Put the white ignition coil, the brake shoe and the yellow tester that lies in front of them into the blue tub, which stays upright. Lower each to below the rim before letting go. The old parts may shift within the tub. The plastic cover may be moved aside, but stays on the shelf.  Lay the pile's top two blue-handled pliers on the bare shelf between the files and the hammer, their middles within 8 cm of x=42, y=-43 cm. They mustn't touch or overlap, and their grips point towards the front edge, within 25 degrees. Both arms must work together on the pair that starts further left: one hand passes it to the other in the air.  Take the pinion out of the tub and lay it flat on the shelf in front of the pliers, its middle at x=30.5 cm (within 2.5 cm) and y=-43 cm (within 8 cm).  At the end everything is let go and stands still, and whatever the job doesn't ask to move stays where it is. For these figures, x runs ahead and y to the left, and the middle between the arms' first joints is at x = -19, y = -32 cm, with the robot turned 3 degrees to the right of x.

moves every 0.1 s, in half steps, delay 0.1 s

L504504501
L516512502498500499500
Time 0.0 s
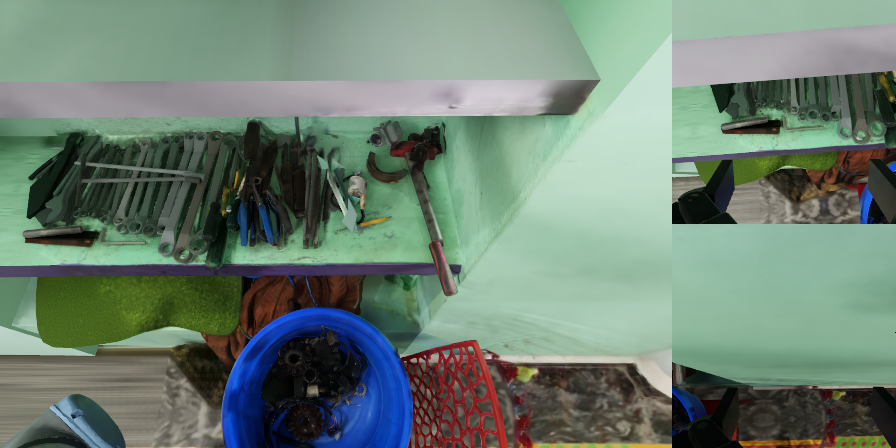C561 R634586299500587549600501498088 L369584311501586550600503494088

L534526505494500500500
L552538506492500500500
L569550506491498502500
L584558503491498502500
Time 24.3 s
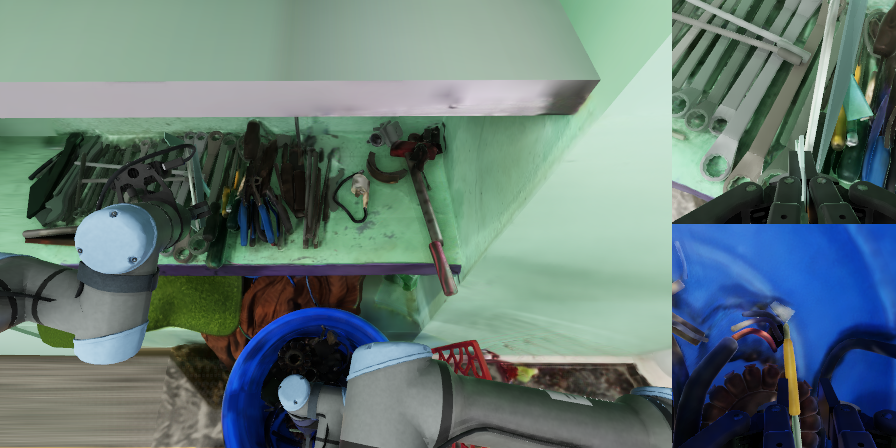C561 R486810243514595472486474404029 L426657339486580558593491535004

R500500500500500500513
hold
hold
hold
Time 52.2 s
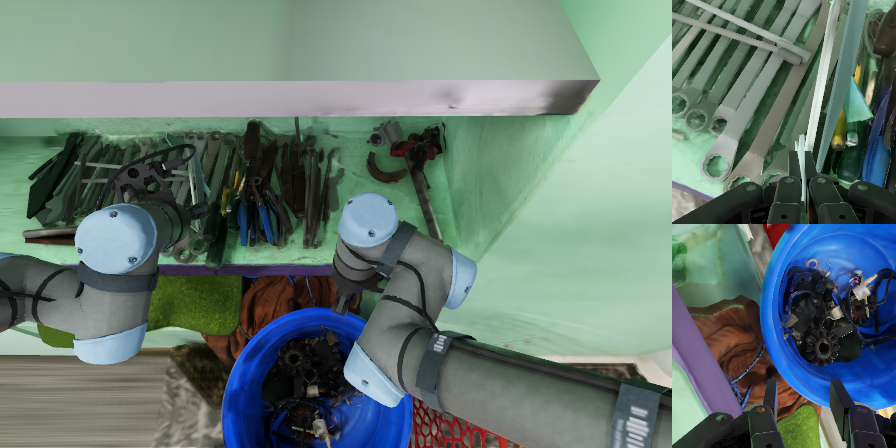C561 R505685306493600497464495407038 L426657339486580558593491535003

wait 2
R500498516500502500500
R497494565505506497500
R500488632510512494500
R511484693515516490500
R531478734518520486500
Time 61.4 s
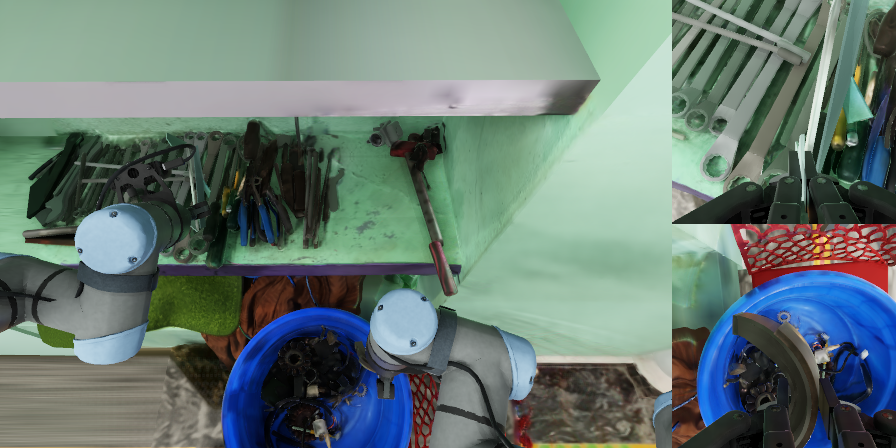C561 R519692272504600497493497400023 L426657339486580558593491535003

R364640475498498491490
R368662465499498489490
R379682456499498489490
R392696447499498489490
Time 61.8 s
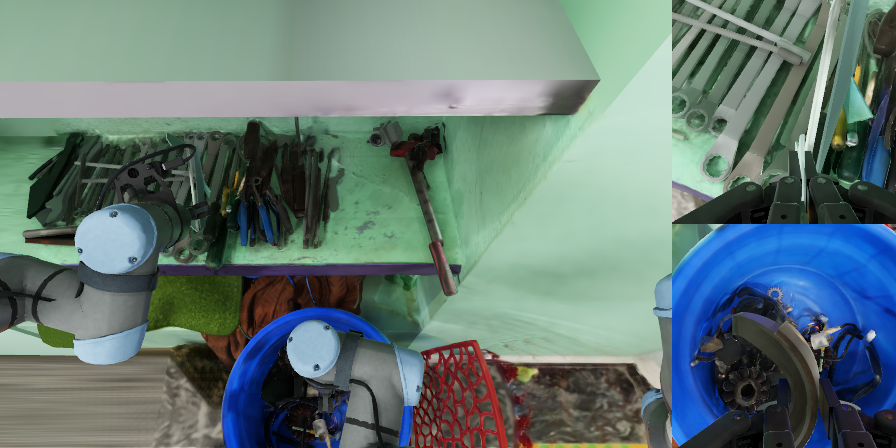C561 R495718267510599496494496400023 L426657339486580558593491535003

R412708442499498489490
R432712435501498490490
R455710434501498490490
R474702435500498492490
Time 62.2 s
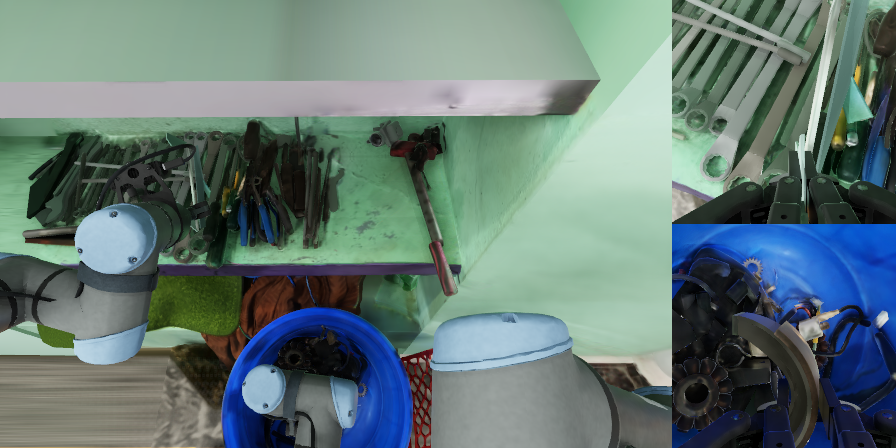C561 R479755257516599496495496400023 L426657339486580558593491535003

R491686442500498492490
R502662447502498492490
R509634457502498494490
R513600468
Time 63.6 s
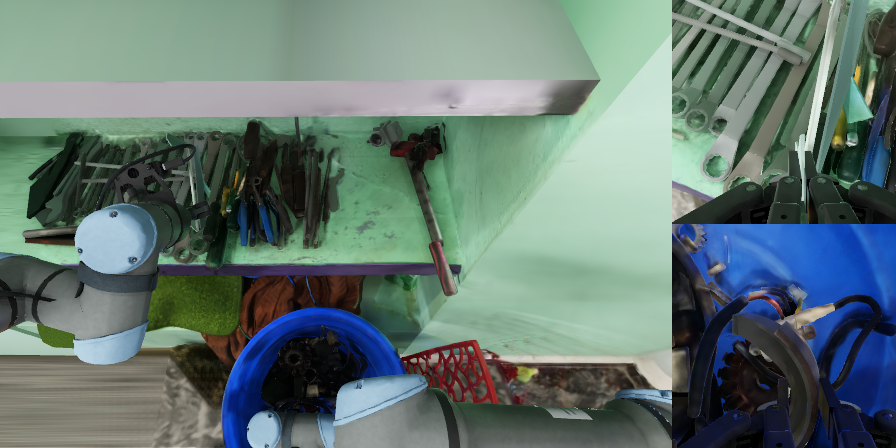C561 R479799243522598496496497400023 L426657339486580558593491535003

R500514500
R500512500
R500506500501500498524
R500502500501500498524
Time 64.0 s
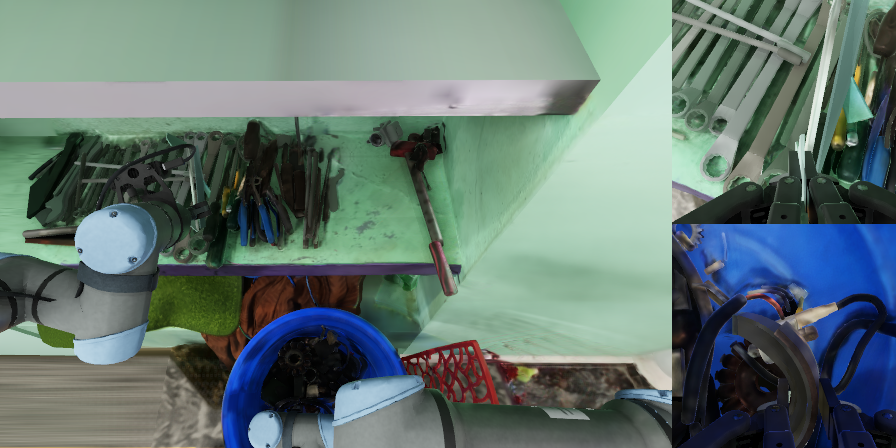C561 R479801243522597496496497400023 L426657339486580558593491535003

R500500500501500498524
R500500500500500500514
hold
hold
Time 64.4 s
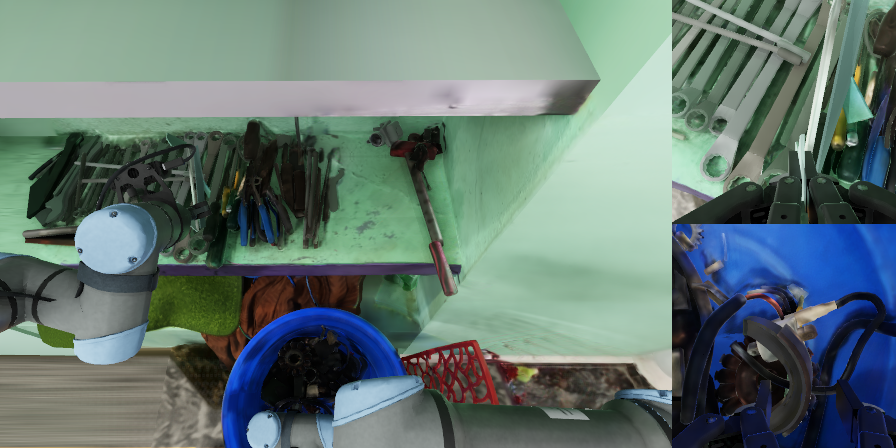C561 R479802243523597497496497400047 L426657339486580558593491535003

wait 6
R500492500
R500484500
R500476500
R496474501
R498476501
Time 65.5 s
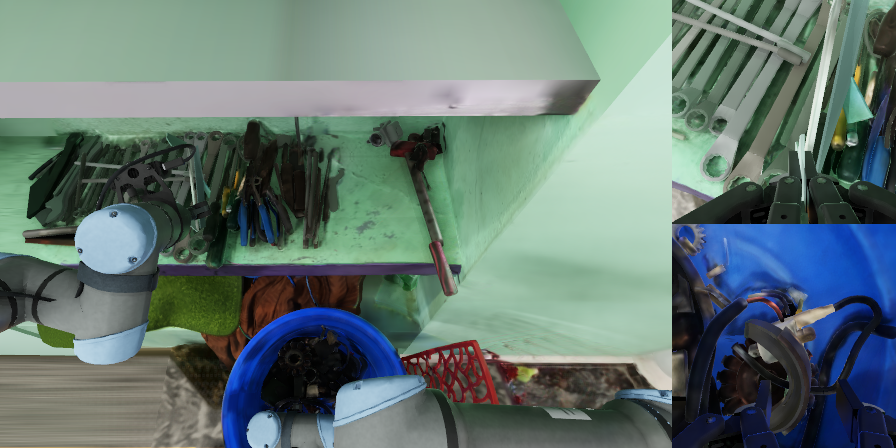C561 R479799243523597497496497400047 L426657339486580558593491535003

R496480501
R498488501
R496494501
hold
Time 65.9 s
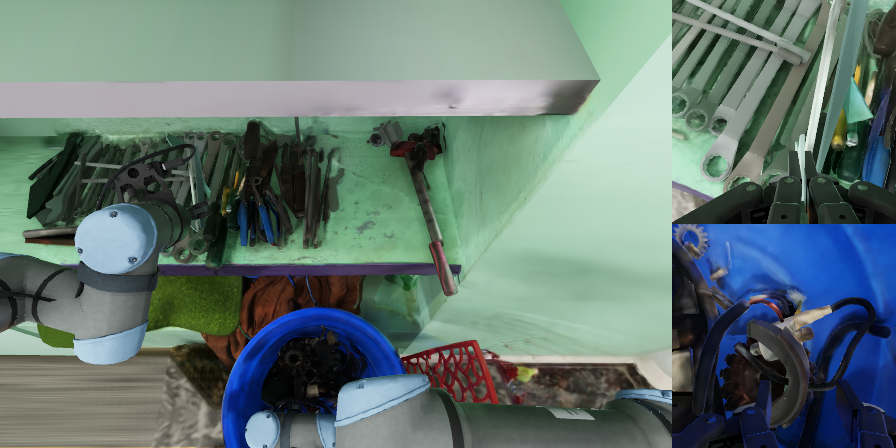C561 R479796243523597497496497400047 L426657339486580558593491535003

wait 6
L507500506
L522500520495500503497
L548502539493500504497
L574504557488502507497
L599508565487504509497
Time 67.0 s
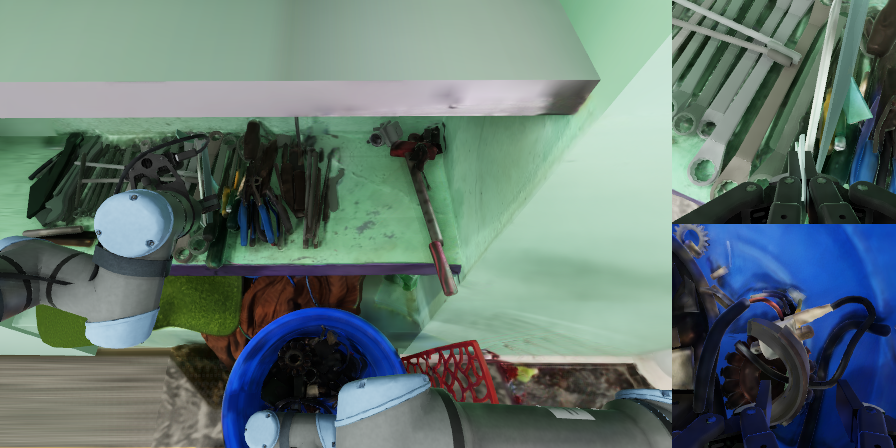C561 R479796243523597497496497400047 L431657344485582555594494535003

L620510569485504510497
L638514565484506512497
L652518559486506515497
L657522548487508517497
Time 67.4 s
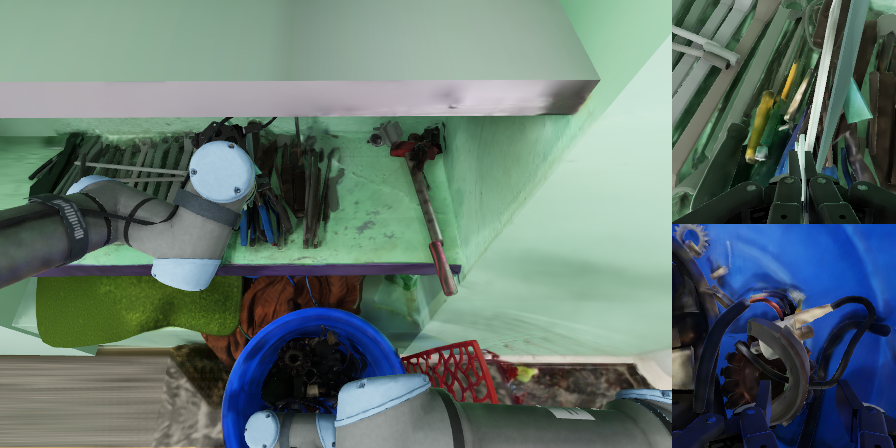C561 R479796243523597497496497400047 L453659356480586548595504532003

L659524534489506518497
L652524519489506518497
L639524508492506516497
L616522498494506515497
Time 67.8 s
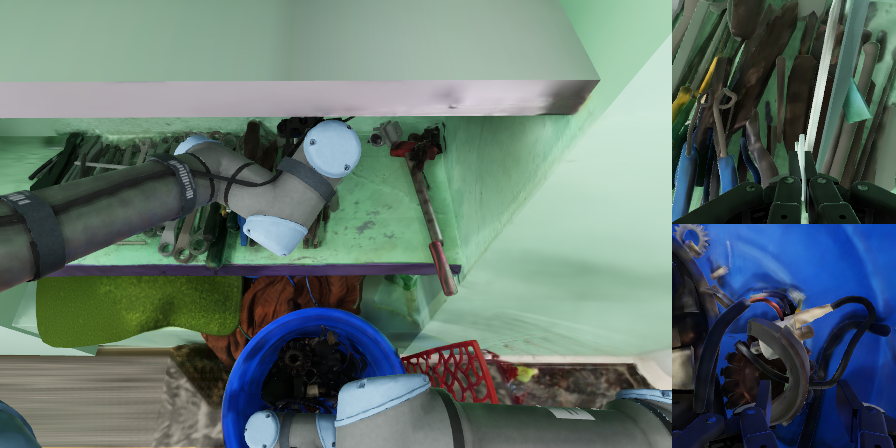C561 R479796243523597497496497400047 L481663361473586542595517527003

L588518494497506512497
L555510494498504508497
L526506496
L507502498
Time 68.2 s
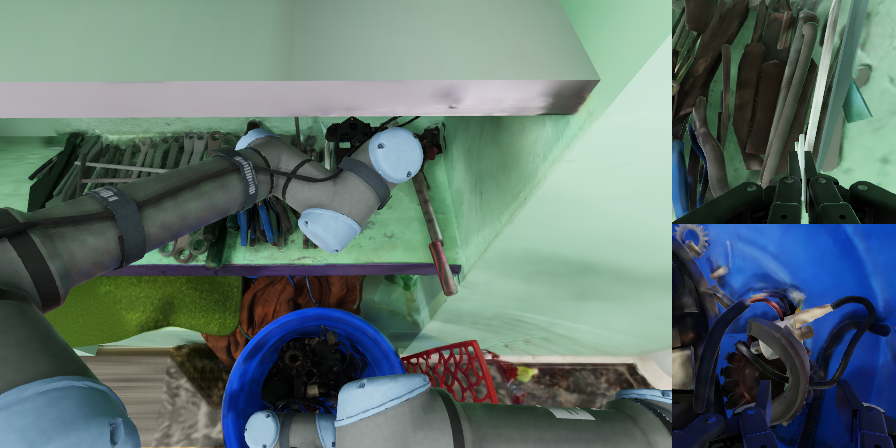C561 R479796243523597497496497400047 L496666361468585541594524524003

hold
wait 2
L500506508496498499497
L502510517492498498497
L502514525488496497497
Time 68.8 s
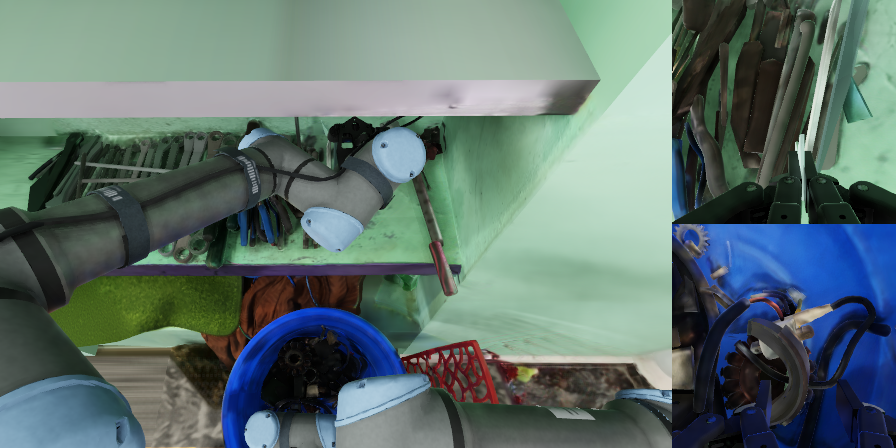C561 R479796243523597497496497400047 L497667361468586540594524524003

L499516527488496497497
L499516527486496496497
L499516527486496496497
L500516525486498496497
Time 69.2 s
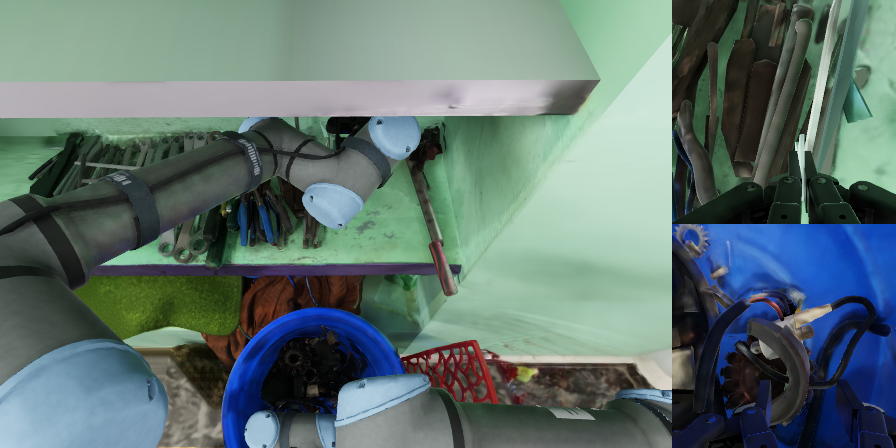C561 R479796243523597497496497400047 L497669366469589533594524524004

L500518525488498497497
L500520523490498497497
L500522523490498497497
L498522516492498498497
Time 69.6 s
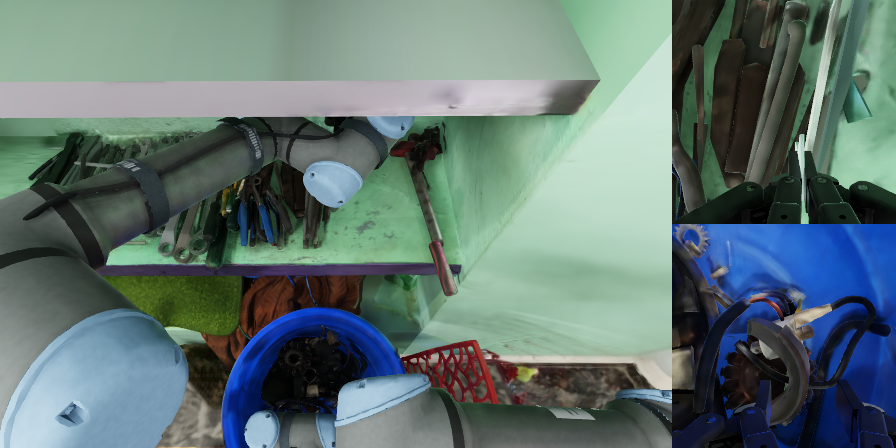C561 R479796243523597497496497400047 L497673370470592526594524524004

L498518514492498498497
L500512508496498499537
L500506506498500499537
L500502500500500500536
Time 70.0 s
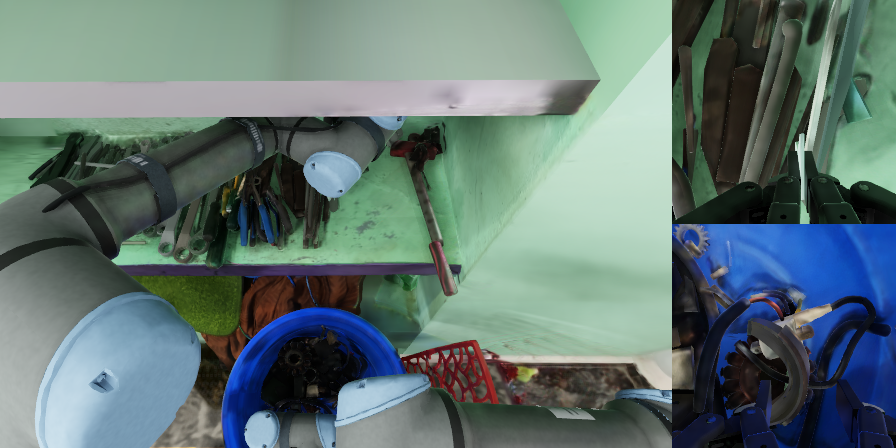C561 R479796243523597497496497400047 L497676372471593522594524524011

L500500500500500500523
L498500499500500500511
hold
hold
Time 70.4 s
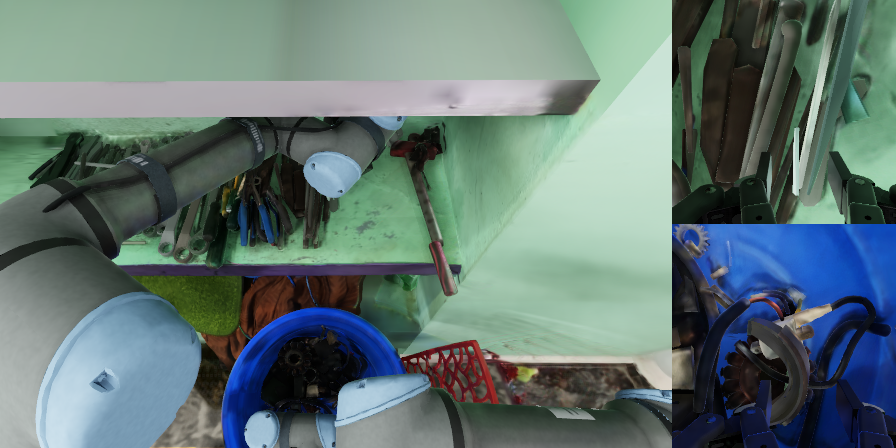C561 R479796243523597497496497400047 L497676372471593522594524524041

hold
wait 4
L504500491502500499500
L507500481
L512500472505500495500
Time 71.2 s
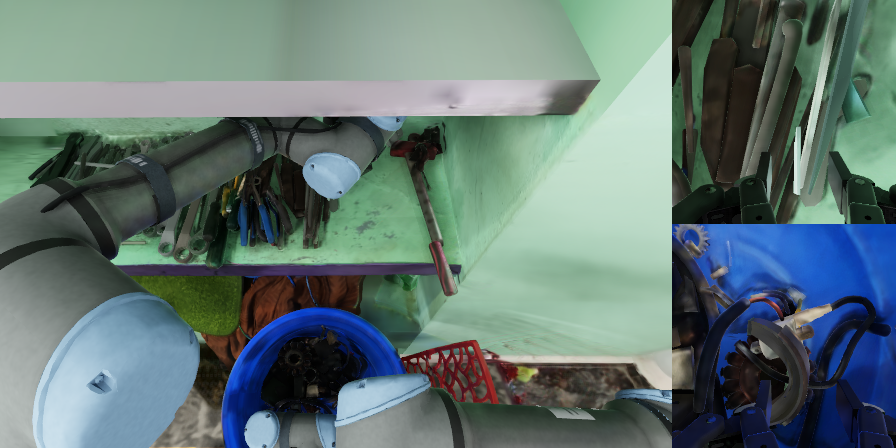C561 R479796243523597497496497400047 L497676371471593523594523524041

L514500471503500495500
L514500471505500495500
L513500473503500495500
L508500479
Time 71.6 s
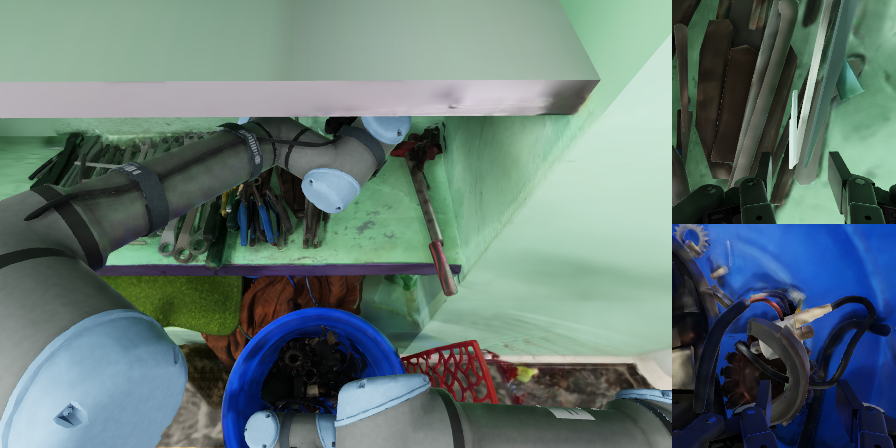C561 R479796243523597497496497400047 L499676367474593525595520525041

L507500481503500497500
L508498484503500497500
L509498480
L507498487
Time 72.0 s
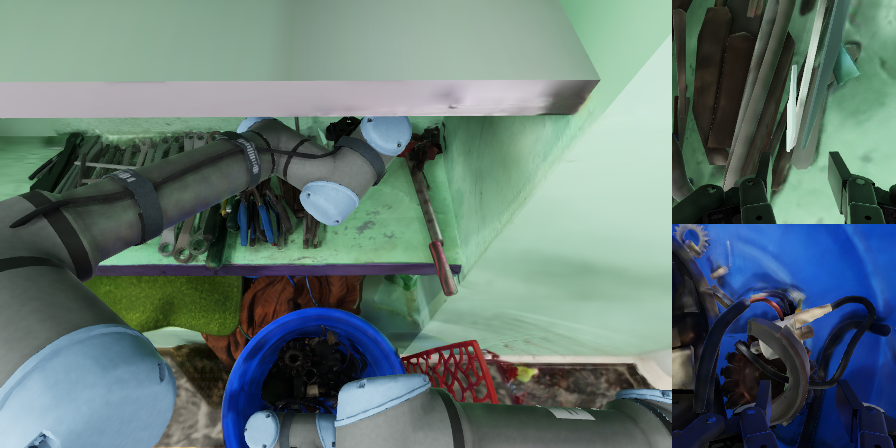C561 R479796243523597497496497400047 L500675363476593527595517525041

L506492485505500495500
L507486483508500494500
L505478481511500490500
L507474483509500490500
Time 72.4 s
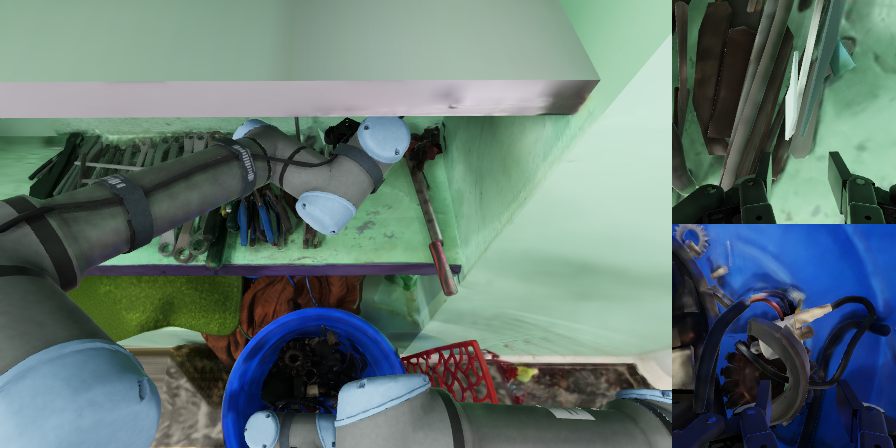C561 R479796243523597497496497400047 L501674361479593530596513526041

L504476486508500492493
L505478489506500493493
L503488495503500497494
L501496496
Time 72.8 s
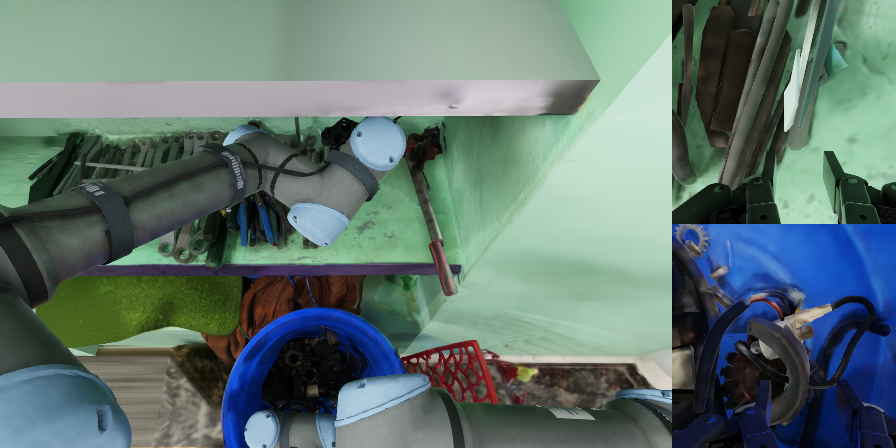C561 R479796243523597497496497400047 L501669359483592535596508526034

hold
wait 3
L485498502
L444496508497504497500
L385494511493510494500
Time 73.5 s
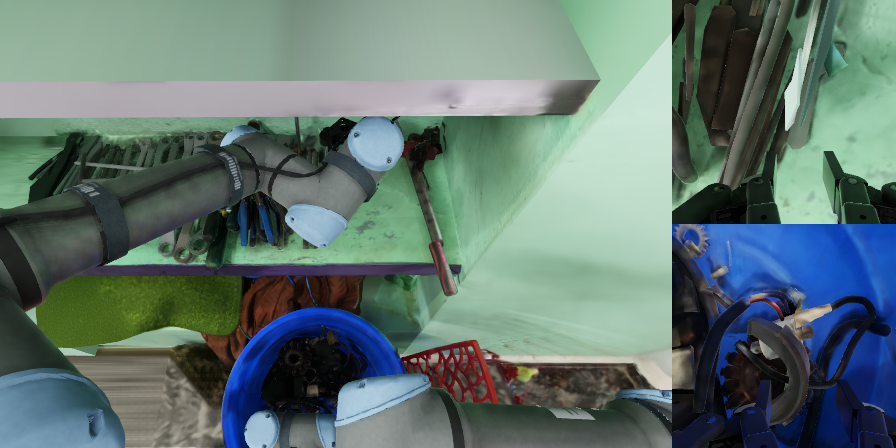C561 R479796243523597497496497400047 L500669358484592535596507526034

L338492509492516492500
L315492497492518492500
L312494482494518490500
L331496468496518491500
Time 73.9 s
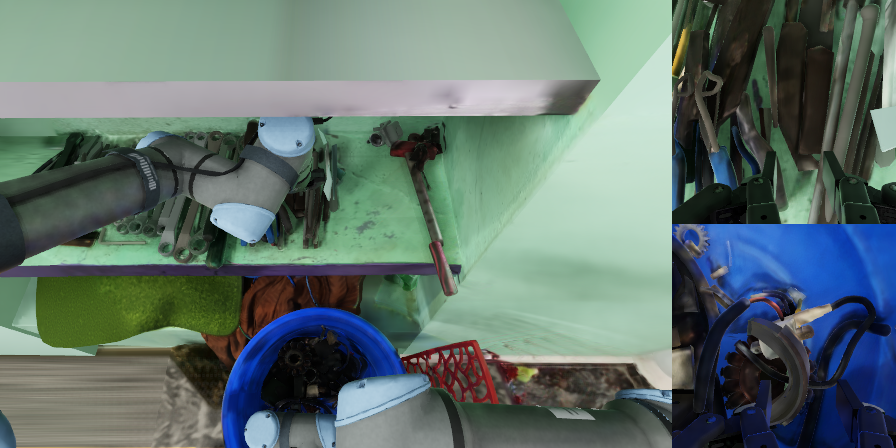C561 R479796243523597497496497400047 L472668359492595531599503517034

L367498465500516492500
L416500472499510496500
L462500486
L490500497
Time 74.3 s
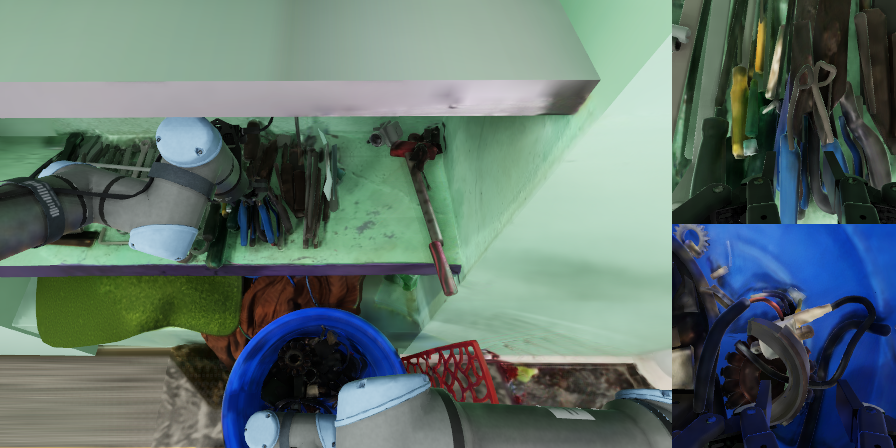C561 R479796243523597497496497400047 L450667354499595531600499508034

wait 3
R501496502500498500500
R500488508502492501500
R501476519505484503500
R501462529507476504500
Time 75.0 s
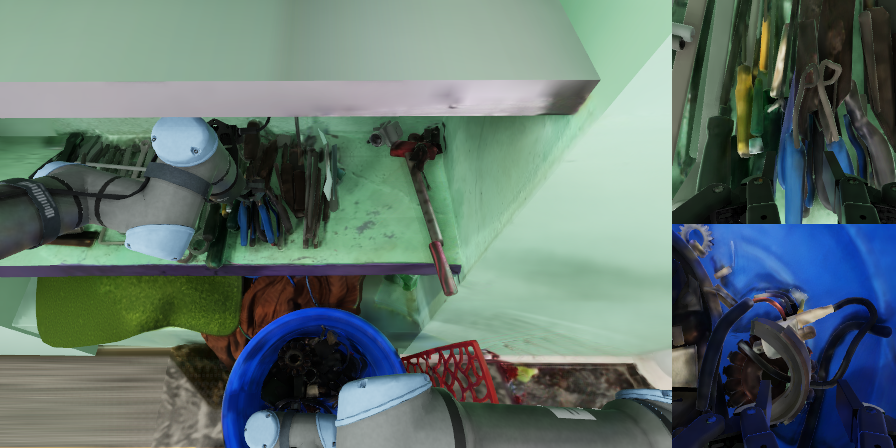C561 R479795244522597498499498400047 L449667353499595530600499508034

R500448539509468504500
R500434548512460503500
R504424557514454502500
R506412562516450500500
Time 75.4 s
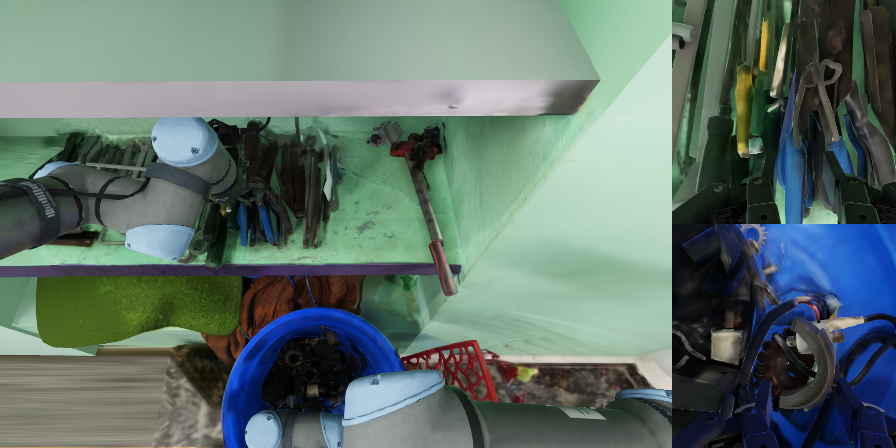C561 R479785251519598508520504402047 L449667353499595530600499508034

R509404567519446499500
R515394570521442497500
R520388572522440495500
R524380573523440492500
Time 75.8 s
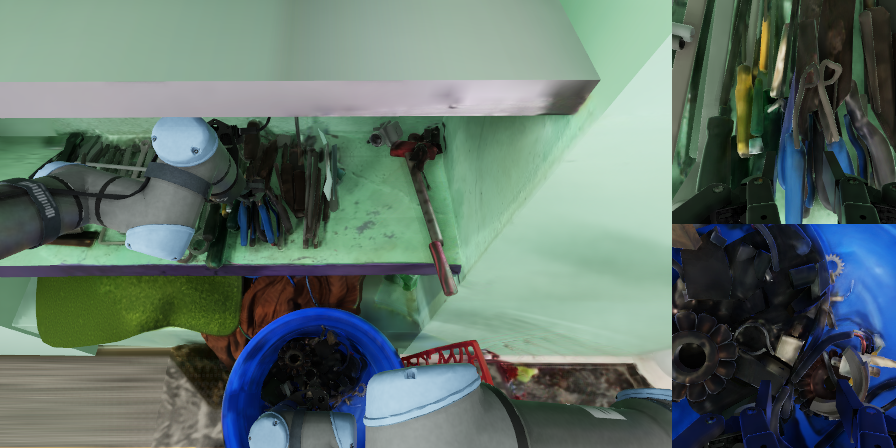C561 R481768263514595526552515416047 L449667354499595530600499508034

R528378574524440488500
R533376573527442484500
R537376572527444482500
R540376566528448480500
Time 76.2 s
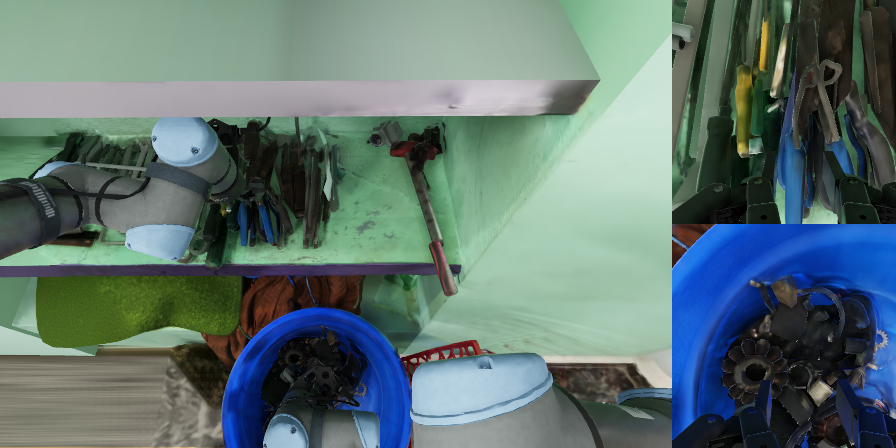C561 R486745277508589545580521444047 L449667354499595530600499508034

R543378563526452478500
R547384558527456476500
R546392552525460476500
R546402545525464478500
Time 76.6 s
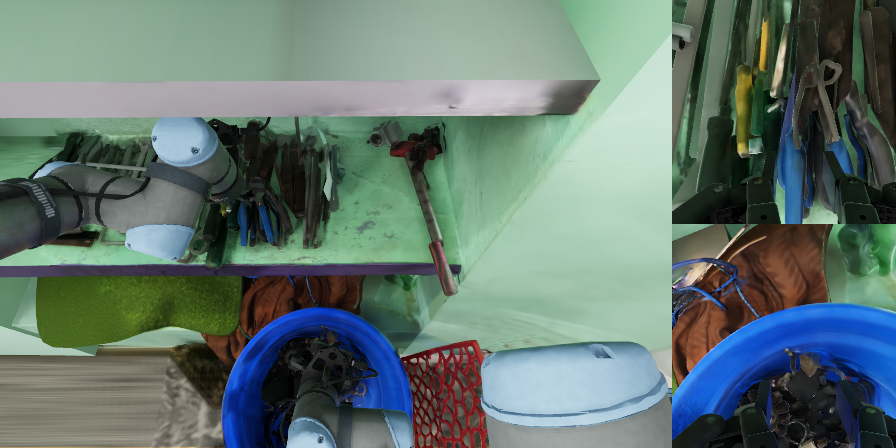C561 R494724288504579561595515474047 L449667354499595530600499508034

R542412538520470478500
R539424533518476480500
R533438525515482483500
R526456519511486488500
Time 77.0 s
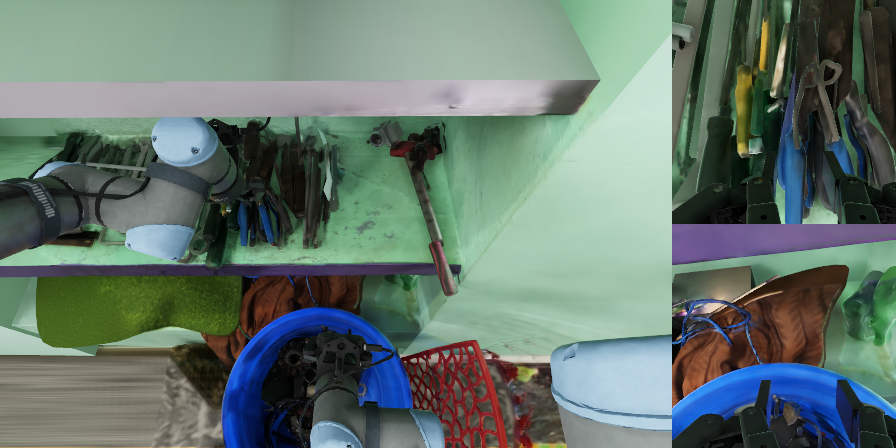C561 R502708295502570571600504493047 L449667354499595530600499508034

R516472510508490494500
R507488504503496497500
R502496501
hold
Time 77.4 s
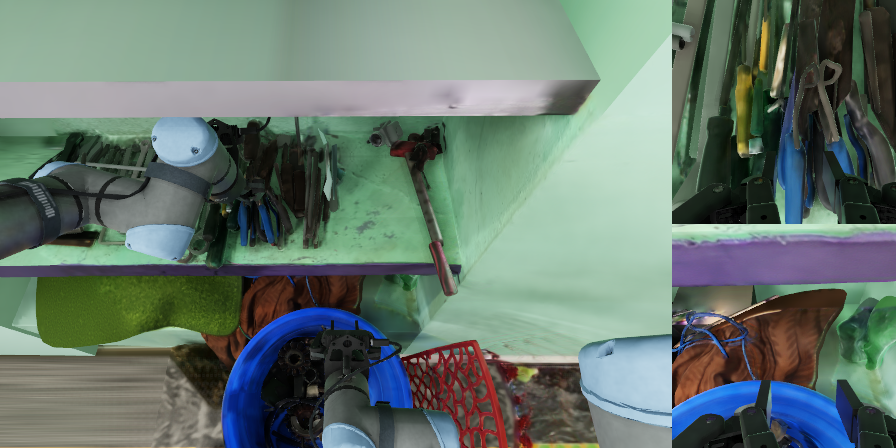C561 R505703297501567574600500499047 L449667354499595530600499508034

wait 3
R499500502
R496496507500496500500
R492492516502494501500
R487486526504490499500
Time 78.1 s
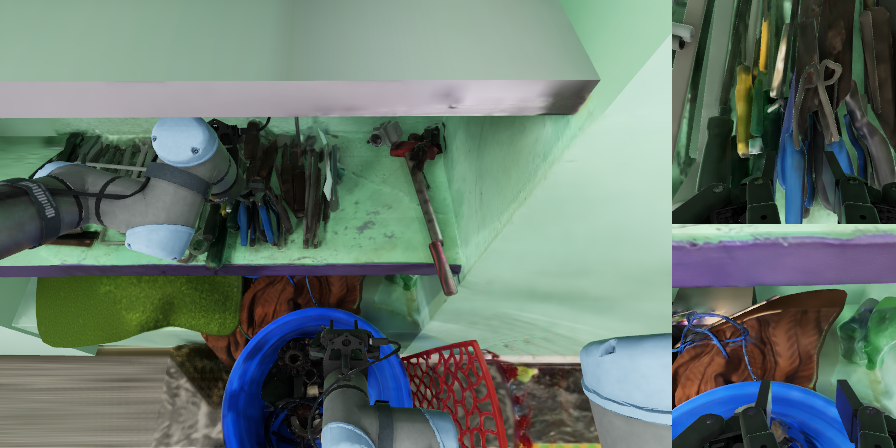C561 R504703297500567574600500500047 L449667354499595530600499508034

R486482536506488500500
R484476543509484498500
R487470550509482498500
R490464555513482497500
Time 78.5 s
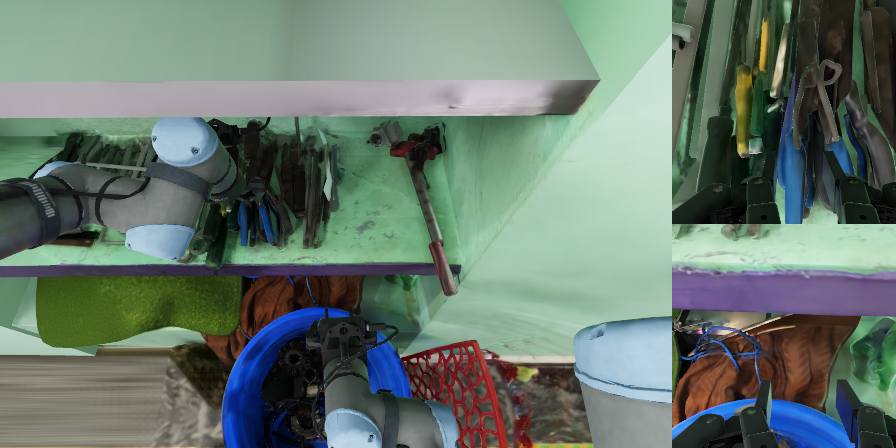C561 R501698304494564577600500508047 L449667354499595530600499508034

R494458563516482496500
R497454565518482494500
R504450569520484495500
R513446570522484493500
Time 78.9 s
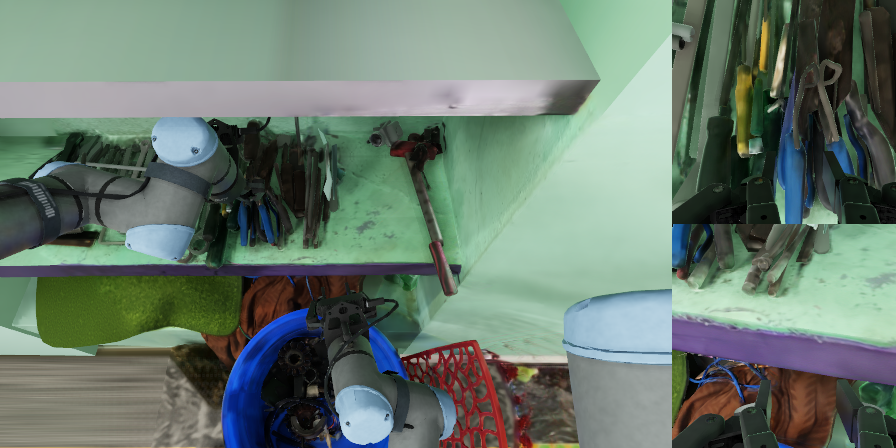C561 R500690315486556581598497519047 L449667354499595530600499508034

R521444570525486492500
R528442567525488490500
R535442565525492490500
R542444561526494488500
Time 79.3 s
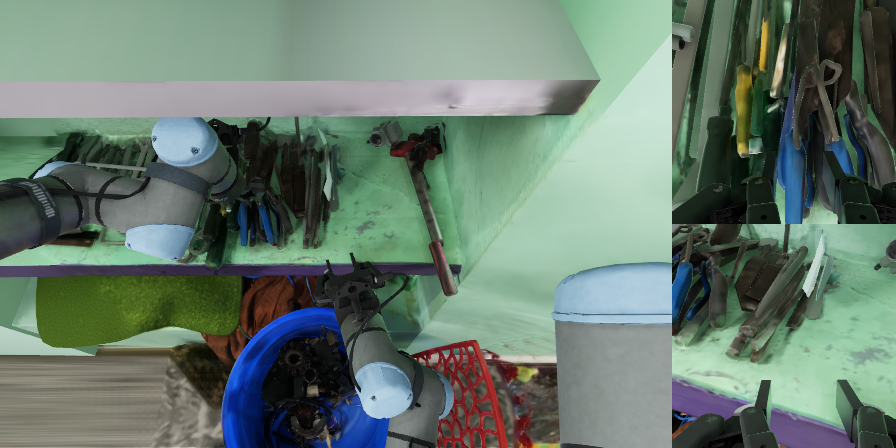C561 R503679327481544588596489527047 L449667354499595530600499508034

R547446556524496488500
R549452550524498488500
R548456546521500489500
R548462539521500489500
